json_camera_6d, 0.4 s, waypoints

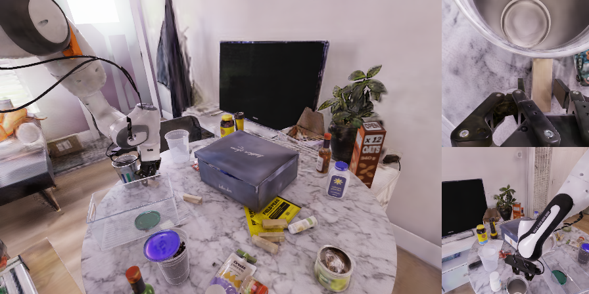R -308 144 936, -16 83 54, 39 -45 80, 44. Camera 575, -7 -88 -47
{"arm": {"position": [-0.308, 0.144, 0.936], "rotation": [-0.905, -0.341, 0.253, 0.394, -0.449, 0.802], "gripper": 0.044}}

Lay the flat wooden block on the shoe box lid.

{"arm": {"position": [-0.304, 0.149, 0.944], "rotation": [-0.911, -0.341, 0.231, 0.377, -0.465, 0.801], "gripper": 0.044}}
